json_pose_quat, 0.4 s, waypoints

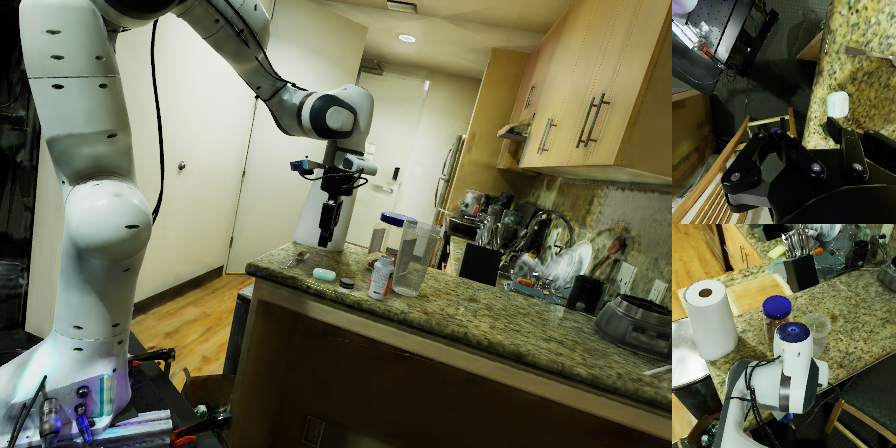R 452 -43 121, -1 -3 -100, 81 59 -2, 61. Camera -206 -666 345, 72 66 -19, 69 -69 22
{"arm": {"position": [0.452, -0.043, 0.121], "rotation": [0.005, 0.454, 0.891, -0.016], "gripper": 0.061}}

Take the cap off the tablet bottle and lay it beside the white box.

{"arm": {"position": [0.419, -0.039, 0.132], "rotation": [-0.001, 0.445, 0.896, -0.003], "gripper": 0.060}}
